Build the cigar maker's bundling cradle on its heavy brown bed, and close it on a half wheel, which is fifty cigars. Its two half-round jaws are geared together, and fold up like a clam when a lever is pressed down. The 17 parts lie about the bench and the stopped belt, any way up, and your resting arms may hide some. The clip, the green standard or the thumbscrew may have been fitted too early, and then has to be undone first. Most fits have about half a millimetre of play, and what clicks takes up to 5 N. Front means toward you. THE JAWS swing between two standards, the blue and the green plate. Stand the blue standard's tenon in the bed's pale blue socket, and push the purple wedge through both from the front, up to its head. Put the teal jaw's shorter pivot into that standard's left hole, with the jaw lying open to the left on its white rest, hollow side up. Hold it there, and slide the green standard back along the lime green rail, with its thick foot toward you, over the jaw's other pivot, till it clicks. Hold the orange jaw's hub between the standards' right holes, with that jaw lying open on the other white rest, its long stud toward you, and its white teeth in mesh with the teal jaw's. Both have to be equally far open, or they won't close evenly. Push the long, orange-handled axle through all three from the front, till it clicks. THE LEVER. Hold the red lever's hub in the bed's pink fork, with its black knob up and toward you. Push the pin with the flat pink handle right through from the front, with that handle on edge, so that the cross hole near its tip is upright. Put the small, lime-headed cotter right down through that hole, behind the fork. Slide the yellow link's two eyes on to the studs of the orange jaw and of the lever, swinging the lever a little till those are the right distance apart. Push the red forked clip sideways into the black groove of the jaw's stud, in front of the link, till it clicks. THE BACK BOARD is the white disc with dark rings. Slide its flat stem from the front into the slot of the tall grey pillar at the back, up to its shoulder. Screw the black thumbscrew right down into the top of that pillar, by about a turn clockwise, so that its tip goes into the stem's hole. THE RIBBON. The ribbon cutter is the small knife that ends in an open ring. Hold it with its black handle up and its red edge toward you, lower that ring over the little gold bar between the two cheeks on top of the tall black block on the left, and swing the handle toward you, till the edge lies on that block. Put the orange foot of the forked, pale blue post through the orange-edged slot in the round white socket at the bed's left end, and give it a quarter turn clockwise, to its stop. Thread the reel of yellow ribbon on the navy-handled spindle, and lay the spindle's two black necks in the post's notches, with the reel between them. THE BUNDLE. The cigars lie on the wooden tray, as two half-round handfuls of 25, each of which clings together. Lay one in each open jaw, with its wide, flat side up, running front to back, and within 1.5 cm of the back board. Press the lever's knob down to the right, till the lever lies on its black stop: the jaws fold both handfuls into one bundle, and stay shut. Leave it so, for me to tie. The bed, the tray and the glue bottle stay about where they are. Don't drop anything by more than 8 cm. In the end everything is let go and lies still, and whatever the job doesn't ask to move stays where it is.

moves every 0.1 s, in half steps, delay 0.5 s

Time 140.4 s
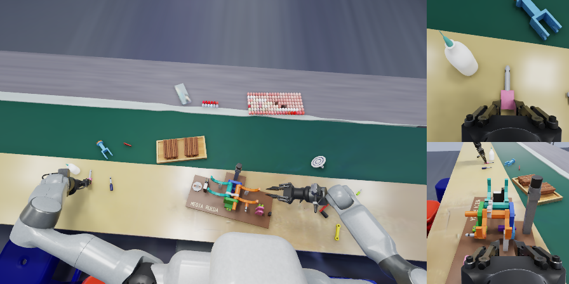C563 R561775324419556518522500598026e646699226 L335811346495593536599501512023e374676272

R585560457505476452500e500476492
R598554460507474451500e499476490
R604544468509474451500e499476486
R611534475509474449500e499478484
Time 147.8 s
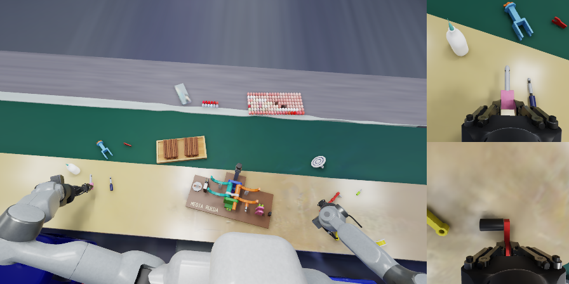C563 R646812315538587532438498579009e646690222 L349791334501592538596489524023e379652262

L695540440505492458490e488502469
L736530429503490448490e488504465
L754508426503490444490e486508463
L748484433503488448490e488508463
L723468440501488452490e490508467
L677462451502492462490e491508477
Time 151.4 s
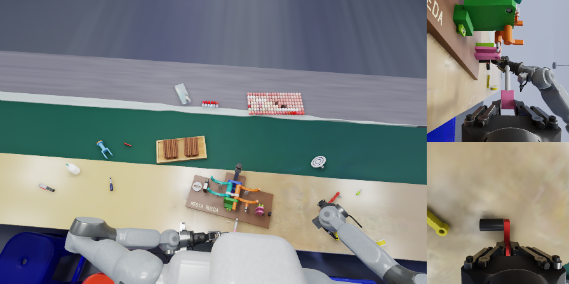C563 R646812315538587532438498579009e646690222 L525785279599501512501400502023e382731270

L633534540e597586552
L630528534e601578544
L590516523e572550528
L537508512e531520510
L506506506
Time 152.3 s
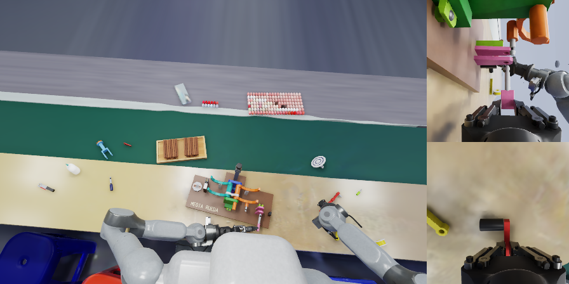C563 R646812315538587532438498579009e646690222 L554792286599501511501400502023e402749281

hold
hold
hold
R500488498498504502492e500498496
R497458490492512506492e497490484
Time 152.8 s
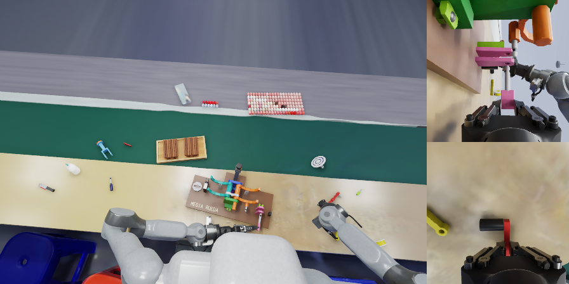C563 R646812315538587532438498579009e646690221 L554793286599502511502400502023e403749282

R489422481489520513492e496482468
R479396481491522517492e493482456
R471398484493516516492e493486454
R477426491497508512492e494494466
R492462500500504504492e497498482
R500486502
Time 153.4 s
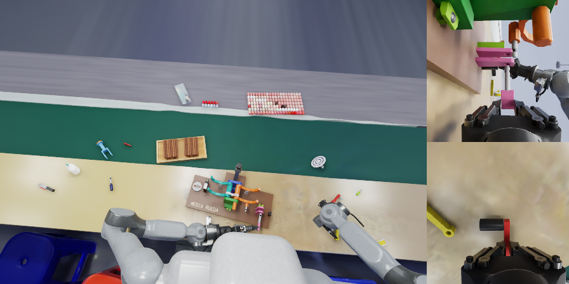C563 R645808311537590525443500582009e645689220 L554793286599502511502400502023e403749282

hold
hold
hold
hold
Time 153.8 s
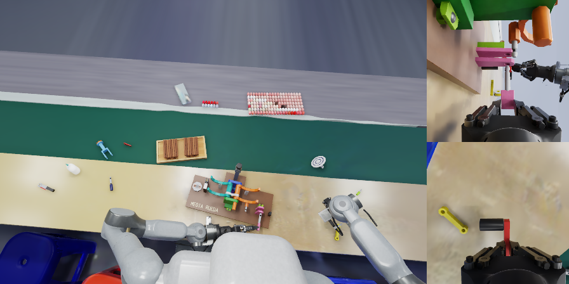C563 R640793308530594516451500587009e644687213 L554793286599502511502400502023e403749282

R494500498502502504492e500498496
R482502495501506510492e500500492
R467502486501514516492e497506490
R451500485501520522492e497510486
R433500482500524530492e497514482
R415496483498528538492e497518482
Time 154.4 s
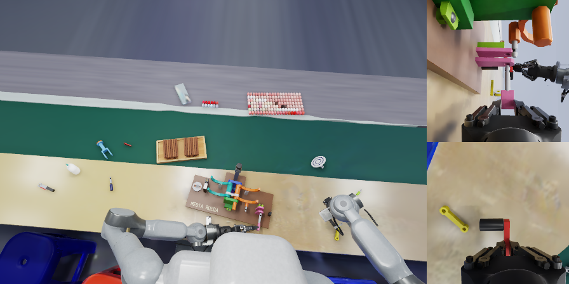C563 R640792308529594517451500587009e644687213 L554793286599502511502400502023e403749281

R397488484499530544492e497524480
R381478487497530548492e495528478
R369468490495530550492e495534480
R360456497493528555492e495538484
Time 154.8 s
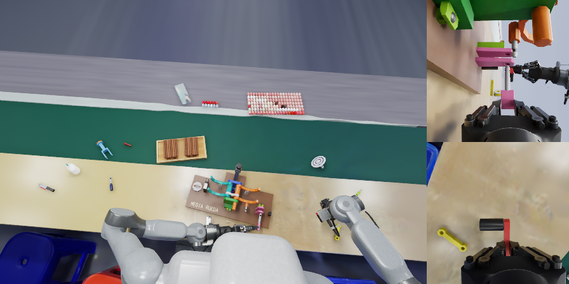C563 R631793305518597514462494592009e644688211 L554793286599502511502400502023e403749281

R354442497493526557492e495540486
R358428499491522555492e495542490
R362418497489516555492e496544496
R372412500491512553492e496542500
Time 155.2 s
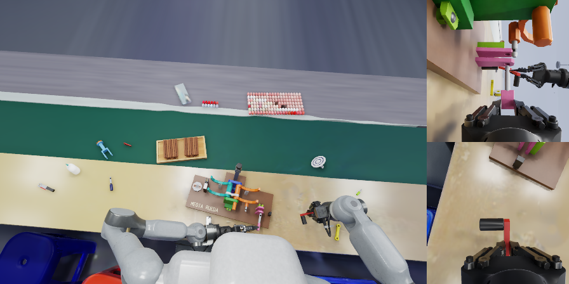C563 R607791301488599509486489598009e643693207 L554793286599502511502400502023e403749281

R388410497491508547492e496538502
R405416494490504541492e496534506
R426426495492502535492e496528506
R448442495495500524492e498522504
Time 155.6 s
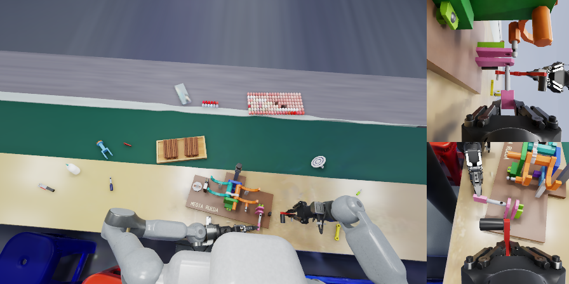C563 R578778299451587507507496600009e643700206 L554793286599502511502400502023e403749281

R470464498497500514492e498514502
R486484499500500506492e498506500
R496496500
hold
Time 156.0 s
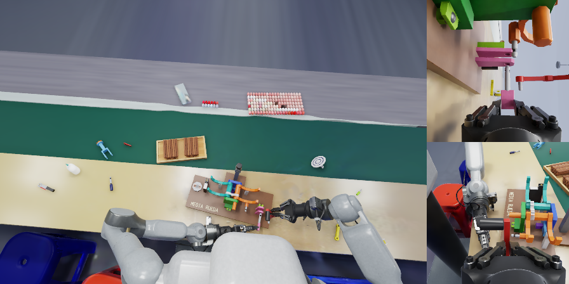C563 R556761297426567504512507599009e642707206 L554793286599502511502400502023e403749281

hold
hold
R500502504500500504492e500502498
R501508510501502510492e498506498
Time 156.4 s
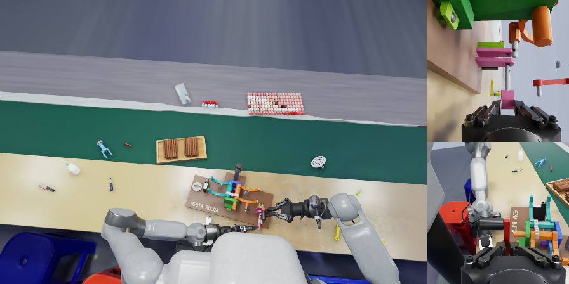C563 R550755297421561502511510599009e642709207 L554793286599502511502400502023e403749281

R503518518503504518492e498512498
R504526526506504526492e496518498
R508536530506508532492e496522500
R510544531506510534492e494524500
R514552527506512534492e494526502
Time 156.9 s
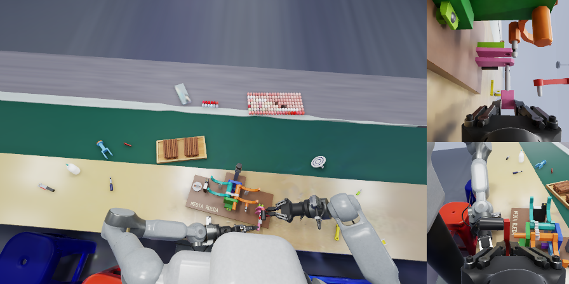C563 R550755297419559503510509599009e642710207 L554793286599502511502400502023e403749281

R516556525508516532492e494526502
R517558519508516526492e494526502
R517554511505514522492e494524504
R512542507503512516492e496518504
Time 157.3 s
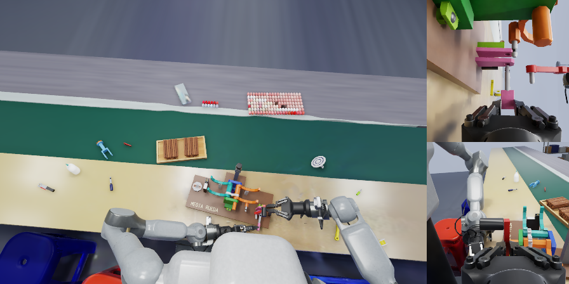C563 R550760302410542508511506599009e641713207 L554793286599502511502400502023e403749281

R508528503500508508492e498512502
R504512502e498506502
R502502504
hold
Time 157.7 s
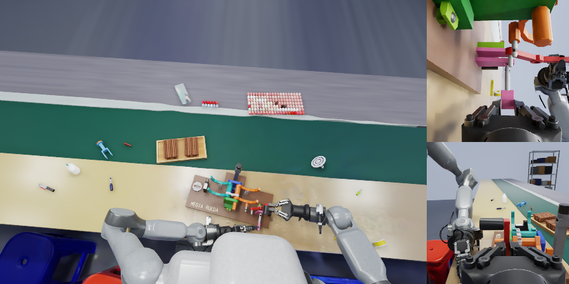C563 R553769306404522519520502598009e640717207 L554793286599502511502400502023e403749281

hold
hold
hold
R502502500
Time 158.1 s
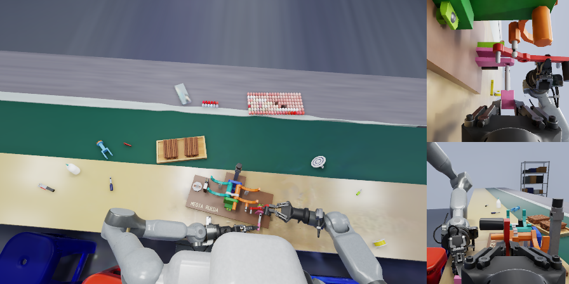C563 R555774307404517523524502597009e639719208 L554793286599502511502400502023e403749281

R504502500500502498492
R504504500
R500506498
R500506498
R500508498
R500508498
R500510498
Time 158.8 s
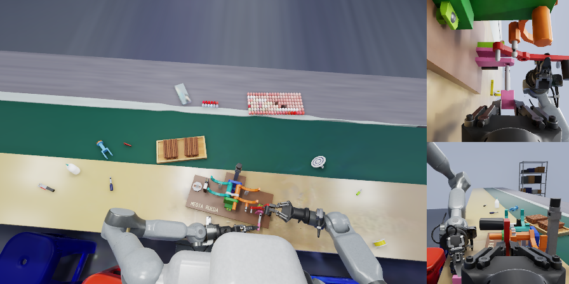C563 R555774307404517524525502597009e639719207 L554793286599502511502400502023e403749281

R500510498
R500510498
R500508498
R502508498
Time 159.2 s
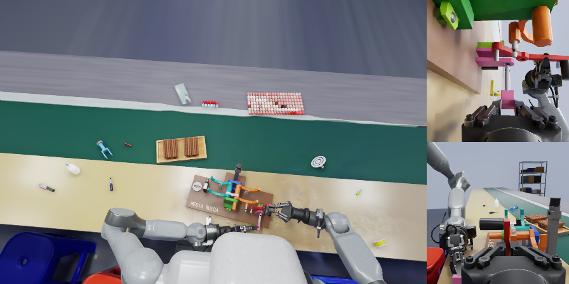C563 R555775307404517524525502597009e639719207 L554793286599502511502400502023e403749281

R502508498e494514494
R502506498e494512494
hold
hold
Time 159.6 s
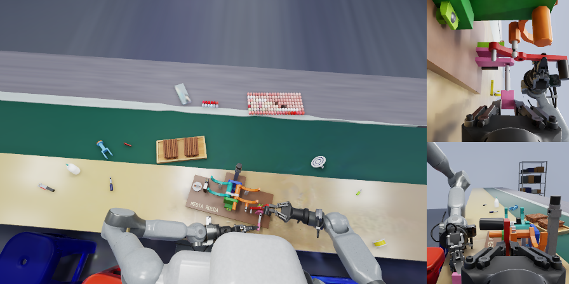C563 R555776307404517524525502597009e639720207 L554793286599502511502400502023e403749281

R500508500
R500516500
R500512500
R500510500
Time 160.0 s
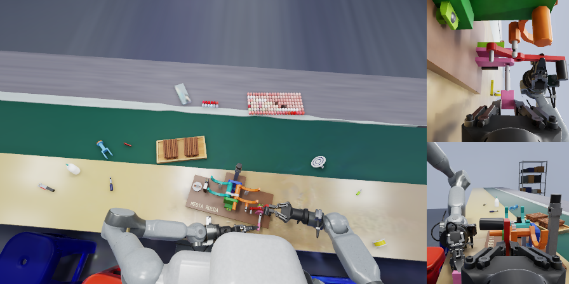C563 R555776307404517524525502597009e638722207 L554793286599502511502400502023e403749281

R500510500
R500512500e490524495
R502512500e488526493
R500510502
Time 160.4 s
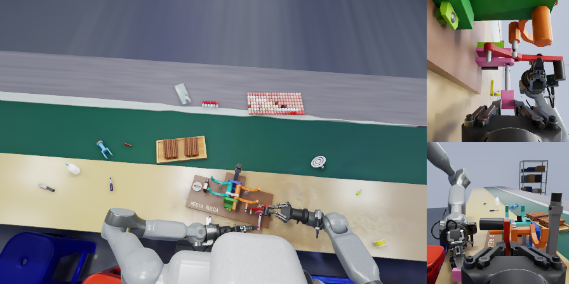C563 R555778307404517524525502597009e638723207 L554793286599502511502400502023e403749281

R500510500
R500508500
R500506500
Re494510496
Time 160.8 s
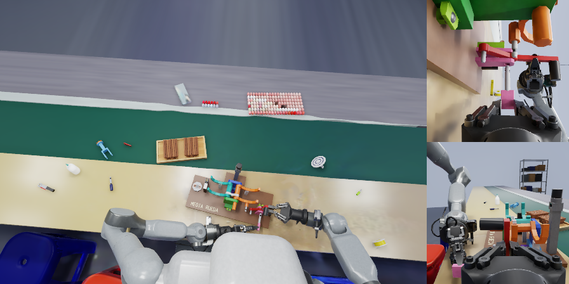C563 R555780307404517524525502597009e637725207 L554793286599502511502400502023e403749281

hold
hold
hold
hold
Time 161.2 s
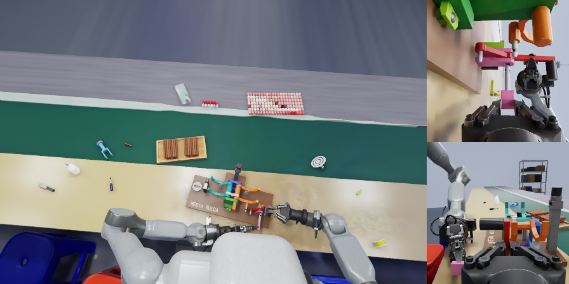C563 R555781307404517524525502597009e636728206 L554793286599502511502400502023e403749281

L498500498
L494500498
L496500502
L498500504
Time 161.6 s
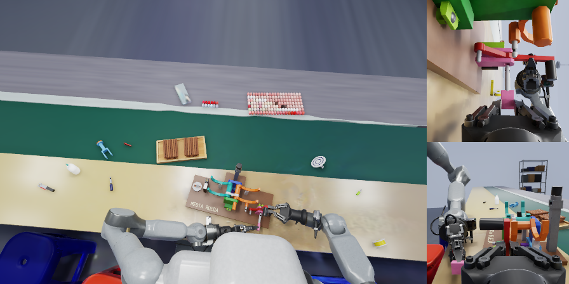C563 R555782307404517524525502597009e635729206 L554793286599502511502400502023e403749281

L500500504
L502500508
L502500508
L502500508
L500500508
L502498508
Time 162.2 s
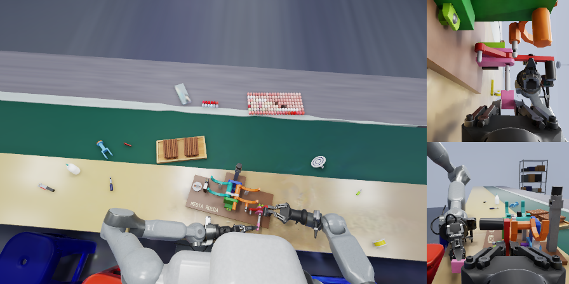C563 R555782307404517524525502597009e635729206 L554793286599502511502400502023e402749281

L503498510
L503500510
Re494508494 L503500512
Re494508494 L503500514
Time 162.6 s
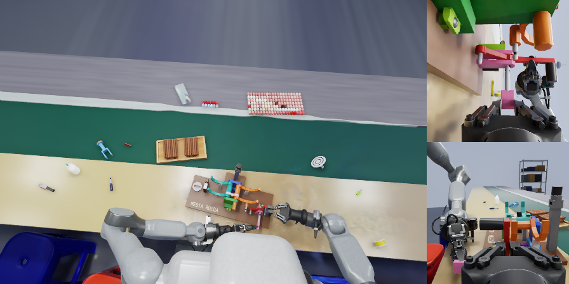C563 R555782307404517524525502597009e635729206 L554793287599502511502400502023e403749282

L503500516
L503502512
L503502510
L500500506
